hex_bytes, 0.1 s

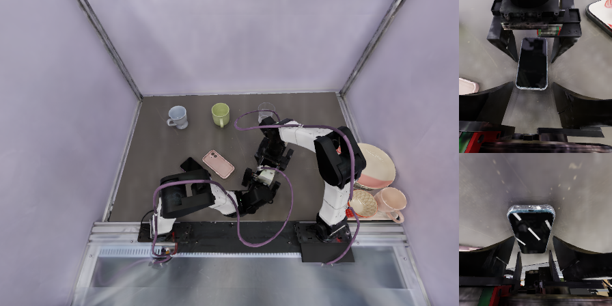R 145 836 393, 3 100 3, 87 -1 -49, 89. L 110 827 324, 41 37 83, 89 4 -46, 89. Camera 857, -3 87 48, 100 4 0

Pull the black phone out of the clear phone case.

7FB8027FD7F480480803D7FF8017FC800800800005
